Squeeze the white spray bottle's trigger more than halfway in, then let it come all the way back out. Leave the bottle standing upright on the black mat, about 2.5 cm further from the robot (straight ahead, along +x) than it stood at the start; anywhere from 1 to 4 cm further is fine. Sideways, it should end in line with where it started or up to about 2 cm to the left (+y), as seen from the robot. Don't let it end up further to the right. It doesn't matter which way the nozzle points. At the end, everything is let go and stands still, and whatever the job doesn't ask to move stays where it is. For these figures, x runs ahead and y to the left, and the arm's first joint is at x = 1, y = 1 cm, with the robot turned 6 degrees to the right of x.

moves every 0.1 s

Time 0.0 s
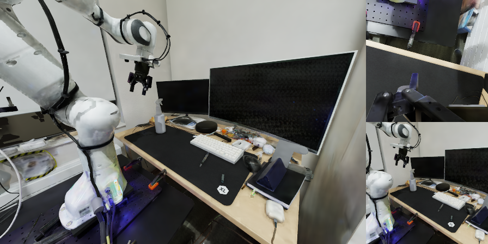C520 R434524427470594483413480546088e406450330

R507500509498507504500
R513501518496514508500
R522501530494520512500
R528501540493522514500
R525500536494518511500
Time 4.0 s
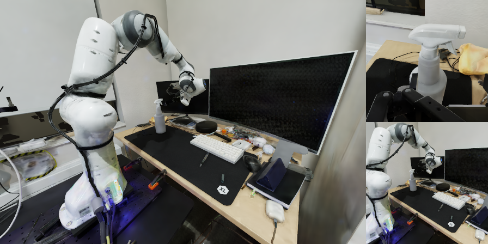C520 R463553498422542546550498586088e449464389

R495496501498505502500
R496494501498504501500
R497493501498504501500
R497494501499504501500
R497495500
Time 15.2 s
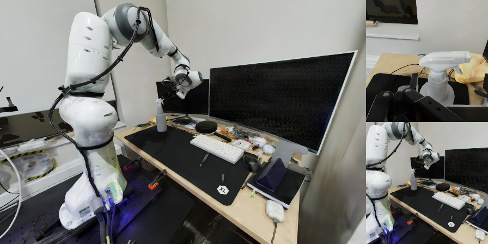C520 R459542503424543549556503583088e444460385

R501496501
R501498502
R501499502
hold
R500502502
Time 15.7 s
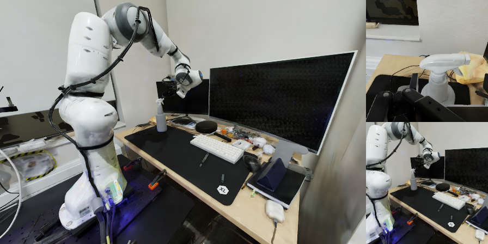C520 R460540503424543549556504583088e444460385

R500502501
R500502501
hold
hold
hold
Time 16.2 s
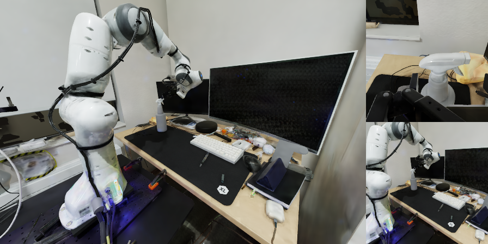C520 R460541503424543549556505583088e445460386

hold
hold
hold
hold
hold
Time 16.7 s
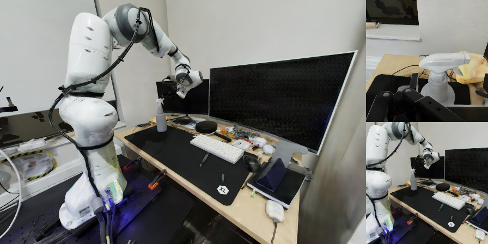C520 R460541503424543549556505583088e445460386

hold
hold
hold
hold
hold
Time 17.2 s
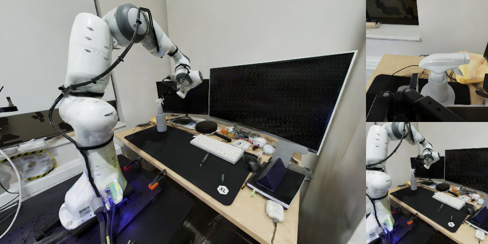C520 R460541503424543549556505583088e445460386

done
